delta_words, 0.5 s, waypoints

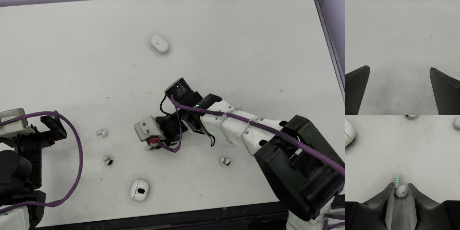R -58 752 130, -76 51 -39, -47 -3 88, 18. L -350 679 188, -22 21 95, 97 -1 23, 86. Camera 771, 0 96 27, 100 0 0

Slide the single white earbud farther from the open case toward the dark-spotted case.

R left 1 near 1 tipaway 0 open 15 L right 0
